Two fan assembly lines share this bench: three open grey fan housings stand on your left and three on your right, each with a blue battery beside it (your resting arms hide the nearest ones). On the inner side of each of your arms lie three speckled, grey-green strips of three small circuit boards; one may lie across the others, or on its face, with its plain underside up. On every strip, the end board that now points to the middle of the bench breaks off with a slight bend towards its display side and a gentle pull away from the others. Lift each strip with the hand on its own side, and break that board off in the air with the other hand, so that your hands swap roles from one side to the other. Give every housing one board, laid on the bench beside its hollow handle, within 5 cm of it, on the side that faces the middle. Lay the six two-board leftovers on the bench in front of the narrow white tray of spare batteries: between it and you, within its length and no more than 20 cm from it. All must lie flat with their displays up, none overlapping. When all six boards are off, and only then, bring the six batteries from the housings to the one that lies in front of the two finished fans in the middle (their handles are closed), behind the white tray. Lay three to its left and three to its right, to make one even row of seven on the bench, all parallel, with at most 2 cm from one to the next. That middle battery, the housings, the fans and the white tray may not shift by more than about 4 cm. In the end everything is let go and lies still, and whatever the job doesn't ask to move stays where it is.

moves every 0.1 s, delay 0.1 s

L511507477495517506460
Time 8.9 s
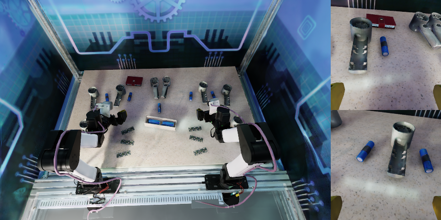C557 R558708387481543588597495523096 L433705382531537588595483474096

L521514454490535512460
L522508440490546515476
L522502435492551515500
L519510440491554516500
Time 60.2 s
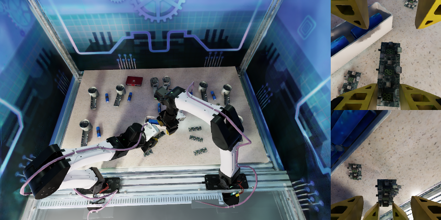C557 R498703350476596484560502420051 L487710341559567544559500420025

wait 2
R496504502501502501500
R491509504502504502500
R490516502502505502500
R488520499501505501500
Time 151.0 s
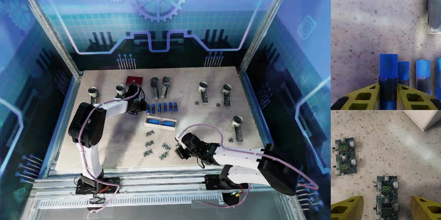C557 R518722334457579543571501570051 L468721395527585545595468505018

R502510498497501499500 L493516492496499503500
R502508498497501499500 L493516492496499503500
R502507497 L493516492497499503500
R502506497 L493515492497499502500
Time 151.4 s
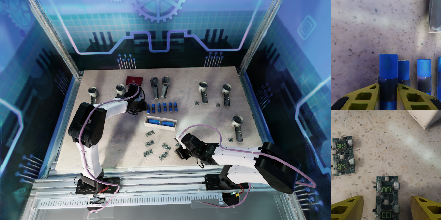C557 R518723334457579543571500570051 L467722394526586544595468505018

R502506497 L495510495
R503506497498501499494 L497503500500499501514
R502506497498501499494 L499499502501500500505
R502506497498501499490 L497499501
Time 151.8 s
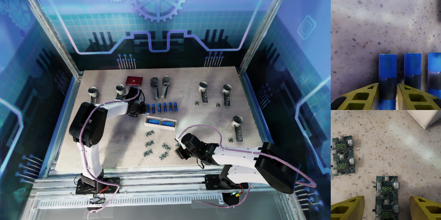C557 R518723333457580543571500570047 L467725392526587542595469506024

R501504499498501499493 L495499499
R501502499499501500489 L494495494497500502505
R501502498499501499492 L493491491495500503505
R502502498499500499481 L492478490495500503500
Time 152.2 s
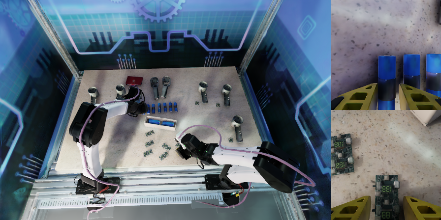C557 R518723333458580543572501569032 L467725392526587542595469506027

R502501499499500499485 L492465489495500503500
R506494496498500497492 L492453491496500502500
R510486493496500494493 L493441496
R494473506498499497493 L491435497501501500500
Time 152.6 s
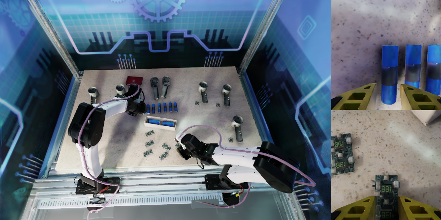C557 R519723332459581541572501569024 L466719390524590537596472507027

R474462522501499502490 L486435494501502500500
R456468537503499504490 L473437483501503500500
R449481543503499504490 L464438475501504500500
R458493537 L454446465502505499526
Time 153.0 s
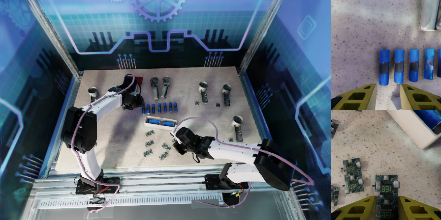C557 R511717338460582541572501569024 L461705390523589540596471508027

R465492531503499503490 L449457458501505499526
R475486522504498505490 L455474459500503499513
R482484516504498505490 L465484466499502500500
R487485512503498505490 L483490476498503499500
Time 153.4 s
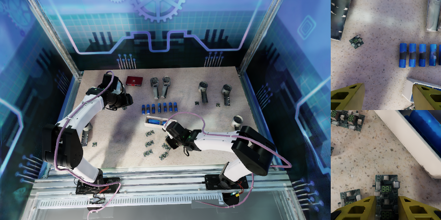C557 R504719344462583540573500568024 L446692382523587544595470509053

R489486510503498504490 L494492483498504499500
R488486510503498504490 L500492487499504499500
R488487509503498504490 L500492488499504499500
R490489507502498503490 L500492488500504499500
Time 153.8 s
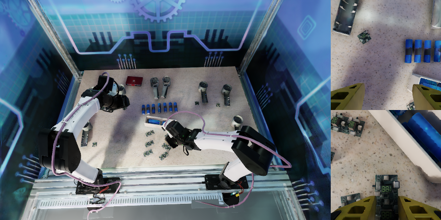C557 R503718346461582541573500568024 L443692380523587543595471509053

R494494504 L500491488500504499500
R497498501 L499492490
L499494494
L499499497
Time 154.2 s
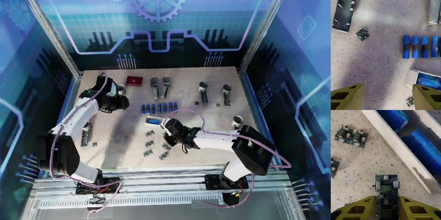C557 R501716347459581542572500569024 L443690377525587543595470506053

hold
hold
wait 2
R497502502502500502490
R495504504503500503490
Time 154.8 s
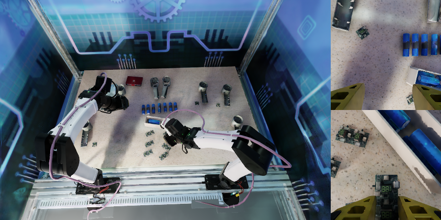C557 R501716347459581542572501570024 L443690377525587542595470505053

R496512503502500503490
R500521500
R506525496499500499490
R510525493498500497490
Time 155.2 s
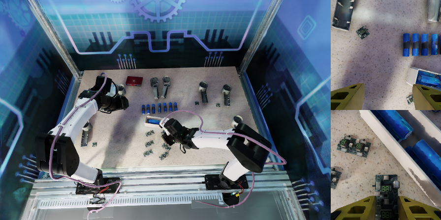C557 R498718349456578544572502570024 L443690377525587542595470506053

R509518493498500497490
R508513493498500497490
R509511493498500497490
R509510492498500497490
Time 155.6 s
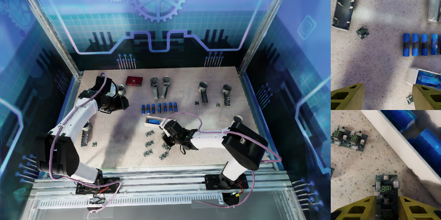C557 R499721349457579543572502569024 L443690377525587542595470506053

R509510492498500497514
R509510493498500497512
R509510493498500497508
R508509493
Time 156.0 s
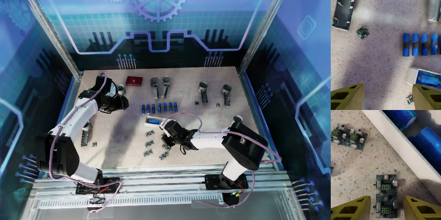C557 R499721348457580543572501569036 L443690377525587542595470506053

R511500491496500495500
R514490488495500493500
R518474488494500493500
R520458490495501493500
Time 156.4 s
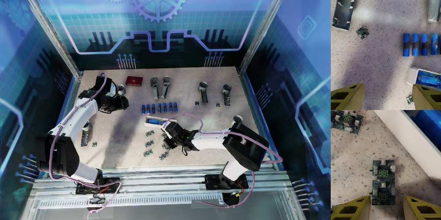C557 R504723345462584539572500570036 L443690377525587542595470506053

R537450493494507494500
R557451493492513493500
R574459493490517493516
R576463492490518494516
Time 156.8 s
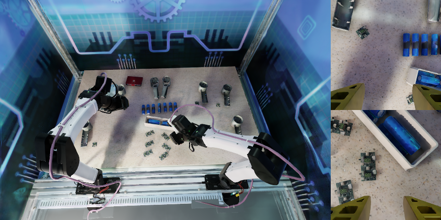C557 R517707347469586541579500561043 L443690377525587542595470506053

R559467497494515497508
R541468501498512500500
R521478500499505501500
R509485498
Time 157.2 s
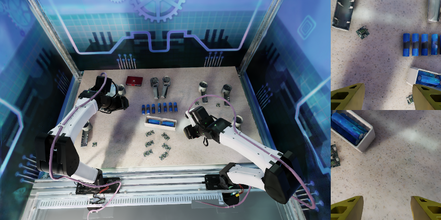C557 R533699350477587543589500546051 L443690377525587542595470506053

R502489496
R500488497
R500488498
R500489499
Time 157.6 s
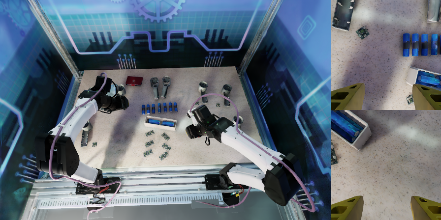C557 R534698349477588542588501547051 L443690377525587542595470505053

R500493500
R500497500
hold
hold
